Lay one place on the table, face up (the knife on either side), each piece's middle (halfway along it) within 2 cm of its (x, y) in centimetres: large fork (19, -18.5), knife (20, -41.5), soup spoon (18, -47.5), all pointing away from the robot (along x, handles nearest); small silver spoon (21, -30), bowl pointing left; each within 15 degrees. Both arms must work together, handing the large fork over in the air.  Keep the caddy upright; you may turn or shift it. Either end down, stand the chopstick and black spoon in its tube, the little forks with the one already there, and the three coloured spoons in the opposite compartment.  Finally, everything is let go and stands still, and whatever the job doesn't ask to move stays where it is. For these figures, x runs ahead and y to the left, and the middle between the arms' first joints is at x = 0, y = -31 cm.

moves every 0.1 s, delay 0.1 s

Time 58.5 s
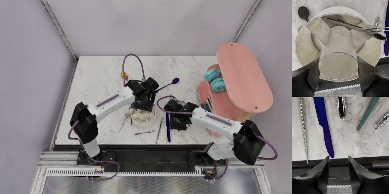C561 R542724322501597525600501492035 L499707348506597525598499480063

L504514548496490504490
L505511544497491503490
L505510541497492503490
L504514533497494503490
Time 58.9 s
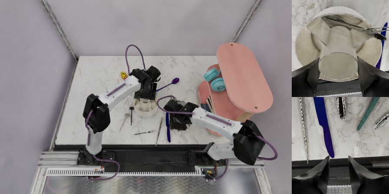C561 R542724322501597525600501492035 L502707364504597525599499489063

L501519527497496503490
L497526515496497504490
L495529507496498504490
L496527503497499503490
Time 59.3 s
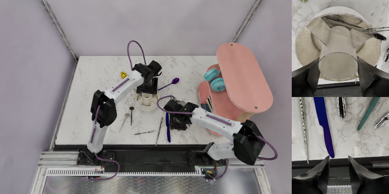C561 R542724322501597525600501492035 L503710373503597525600499493063

L497525502498499502490
L497524502498499502490
L497521502498499502490
L497517503
